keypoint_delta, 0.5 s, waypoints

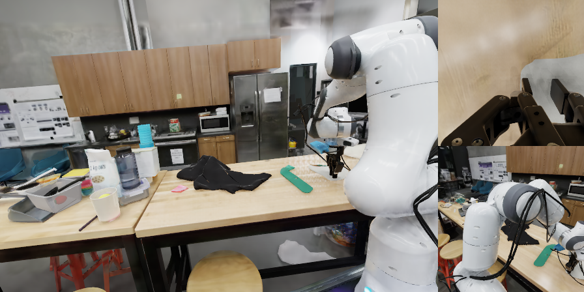R 558 427 845, 0 100 0, 15 0 99, 30. Camera 451, -2 25 97, 100 9 0

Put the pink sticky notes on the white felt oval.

R488443496488501442508501558
